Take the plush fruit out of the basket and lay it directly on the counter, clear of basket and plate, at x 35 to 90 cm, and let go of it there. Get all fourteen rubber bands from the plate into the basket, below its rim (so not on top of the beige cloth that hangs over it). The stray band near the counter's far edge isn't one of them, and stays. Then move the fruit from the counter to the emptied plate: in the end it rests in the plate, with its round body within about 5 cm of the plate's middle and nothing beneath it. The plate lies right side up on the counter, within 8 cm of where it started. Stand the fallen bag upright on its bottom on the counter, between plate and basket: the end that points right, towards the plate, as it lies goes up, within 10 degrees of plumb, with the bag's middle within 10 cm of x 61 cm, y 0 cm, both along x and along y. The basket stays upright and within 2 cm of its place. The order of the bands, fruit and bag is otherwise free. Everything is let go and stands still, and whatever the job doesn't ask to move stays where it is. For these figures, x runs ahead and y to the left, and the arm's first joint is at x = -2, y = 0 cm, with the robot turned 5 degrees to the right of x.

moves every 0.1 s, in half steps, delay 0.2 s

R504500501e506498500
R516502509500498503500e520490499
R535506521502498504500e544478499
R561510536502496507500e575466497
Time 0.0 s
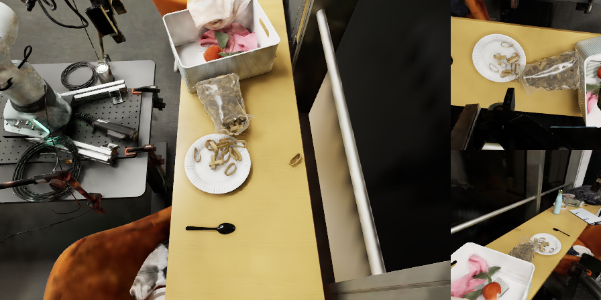C563 R441622391521598503487500599088e307566397

R591516554505494510500e610454500
R617524573505492512500e646448502
R638538589507492517500e676448507
R653556605507492519500e702456512
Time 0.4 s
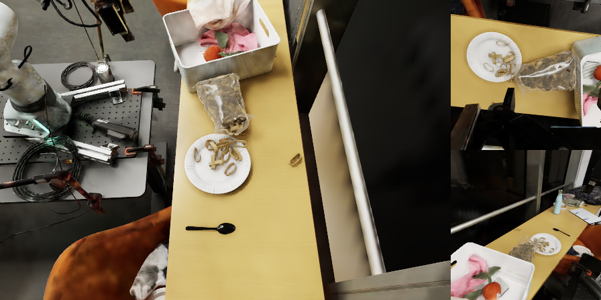C563 R447625397517598505483498599088e317562396

R661576620508492521500e719470519
R663596635510492522500e731488527
R660616648511492523500e737510535
R652632657511492523500e736532542
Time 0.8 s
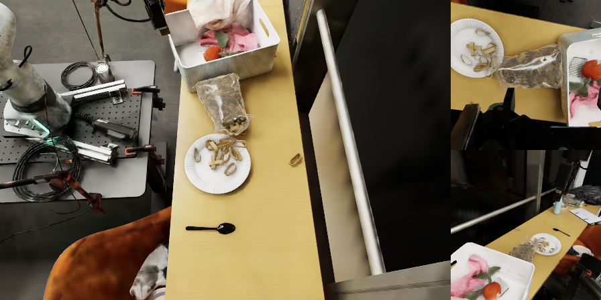C563 R463633410509599508478494597088e337557398

R639648662511492523500e729554550
R624658665511492523500e715572553
R605664661513494522500e699588557
R588662654513496522500e677598557
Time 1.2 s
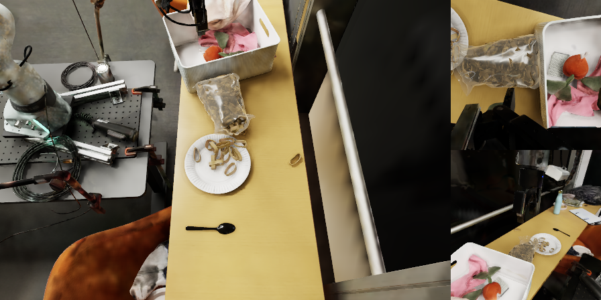C563 R480654432497599513474486595088e367560403

R570654643512498519500e653602554
R556640626511500518500e629600551
R546618608509500514500e603592544
R537592587508502509500e578578535
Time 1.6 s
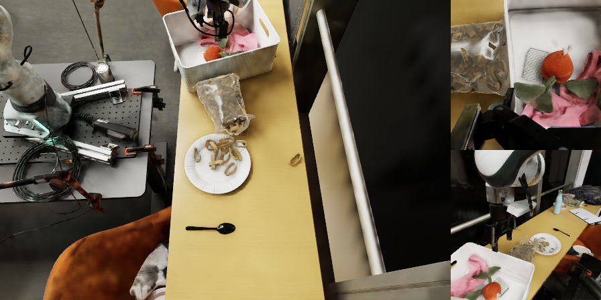C563 R489679454484597518472478593088e390571410

R532558563506502505500e554556524
R526526540506504503500e532536512
R524504524504504501500
R521492516503506500500
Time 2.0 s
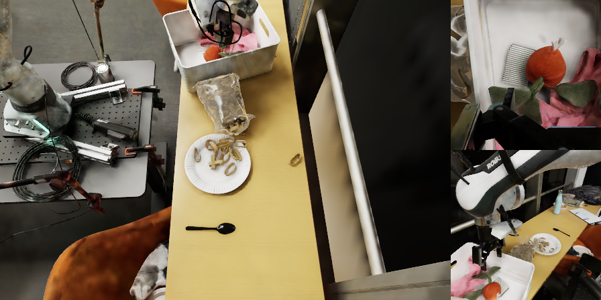C563 R491695466478595520471474592088e402581416

R516490512
R512492511
R509494511
R508496509
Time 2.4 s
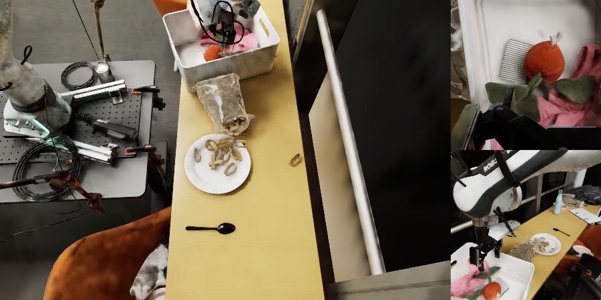C563 R493694466479595521472474592088e403583416

R505500507
hold
hold
R496500499
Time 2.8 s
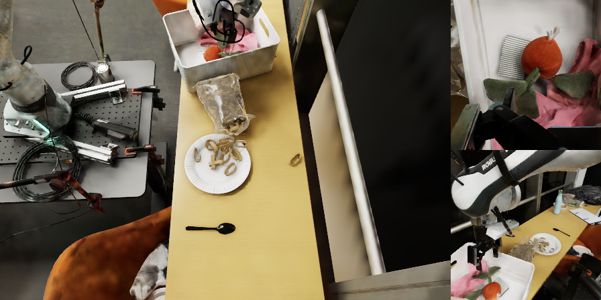C563 R494694467479595522474473593088e403583416

R496498499
R496496499
hold
hold
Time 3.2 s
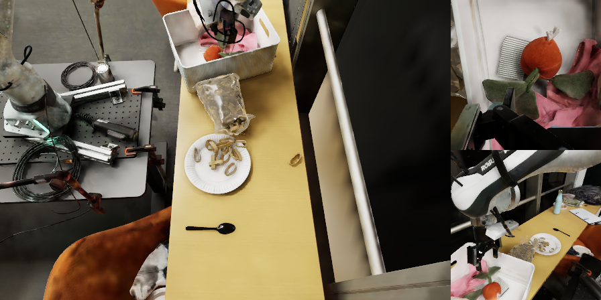C563 R494694468479595522474473593088e404584416

hold
R490526505501498499500
R484554512501496499500
R477580517501494499500
R477600520501494496500
R480608520500492494500
